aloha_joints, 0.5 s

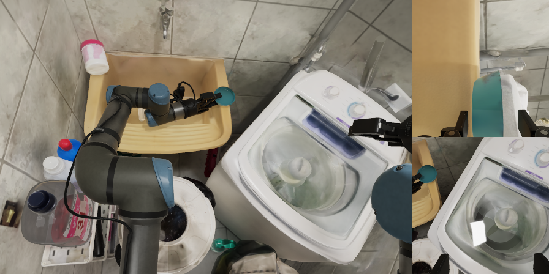R joints -81 -92 -71 -84 88 5, 607 -264 1310, 41 2 -91, 6 -100 0, 88. L joints -76 -159 -47 -159 -25 99, 919 58 848, 64 -77 -2, -3 -6 100, 57. Camera 285 91 1721, 45 -3 -89, 24 -96 15
[-1.335, -2.784, -0.817, -2.783, -0.440, 1.723, 0.65, -1.410, -1.614, -1.240, -1.463, 1.542, 0.095, 1.00]

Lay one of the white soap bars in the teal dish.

[-1.312, -2.709, -0.940, -2.740, -0.417, 1.729, 0.64, -1.410, -1.614, -1.240, -1.463, 1.542, 0.095, 1.00]
